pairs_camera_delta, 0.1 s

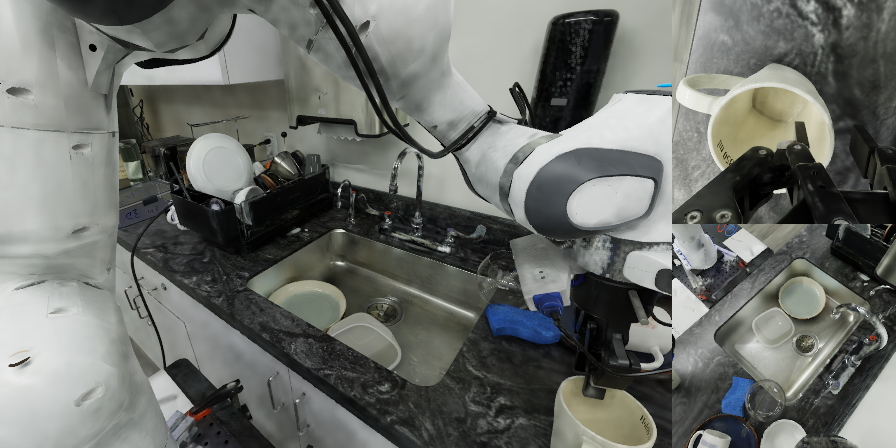R 330 198 432, 10 92 38, 35 -39 85, 36. Camera 498, -5 -90 -44

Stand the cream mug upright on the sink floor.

position x=+5 y=+17 z=+9 rotation rx=+0.8 ry=-2.5 rz=-0.6 grip=+1
